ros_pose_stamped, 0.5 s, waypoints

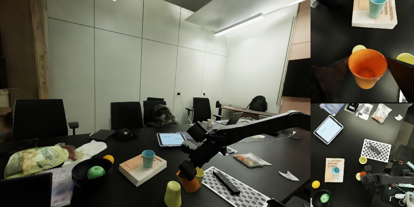R 361 174 162, 51 23 -83, 43 -90 1, 73. Camera -30 534 518, 89 -44 -13, -44 -90 6
pose: {position: {x: 0.3615, y: 0.1745, z: 0.1624}, orientation: {x: -0.932, y: -0.214, z: -0.286, w: 0.060}}
gripper: {position: 0.0730}

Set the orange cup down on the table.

pose: {position: {x: 0.3142, y: 0.2948, z: 0.0825}, orientation: {x: -0.929, y: -0.370, z: 0.005, w: -0.007}}
gripper: {position: 0.0539}
